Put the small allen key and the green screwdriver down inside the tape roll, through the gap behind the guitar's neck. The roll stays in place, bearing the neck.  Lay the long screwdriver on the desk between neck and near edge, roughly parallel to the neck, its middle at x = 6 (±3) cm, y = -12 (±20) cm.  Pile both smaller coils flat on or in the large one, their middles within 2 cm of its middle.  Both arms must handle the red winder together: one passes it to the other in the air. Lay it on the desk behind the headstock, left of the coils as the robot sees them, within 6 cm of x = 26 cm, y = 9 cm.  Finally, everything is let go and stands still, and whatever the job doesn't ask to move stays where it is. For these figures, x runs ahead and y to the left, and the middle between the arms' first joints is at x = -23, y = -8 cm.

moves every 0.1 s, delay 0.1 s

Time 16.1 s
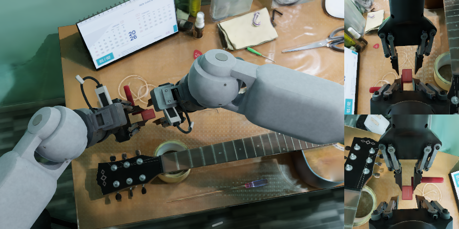C572 R482746330456589509468475591037e599674292 L479746330545581537529526408024e396687225

R519503527493508512490 L483511497494499498490
R515527538491514517500 L465523494489499496490
R517540532490521513500 L444535497485497496490
R514533525492526510500 L439541497483496496490
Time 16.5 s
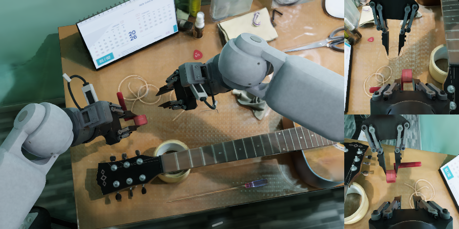C572 R487749340442581508484479597026e604678285 L471752327549583528529515405024e395686224

R507525516493526510500 L452544500489497498490
R506525512493526509500 L468546501495498500490
R505523512494526508500 L489535497
R505523511494526508500 L495524497e509510499
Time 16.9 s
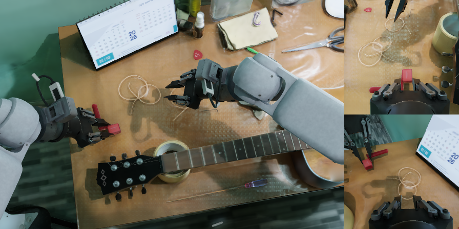C572 R490759349437574524524489596026e605690274 L456768327551584518532502405024e395686226

R504520509494523508500 L499512498499499500514e506508497
R504518507494520507500 L501508495499499499512
R503510504497511503500 L500505495499500499510
R501505499499503501500 L500505495
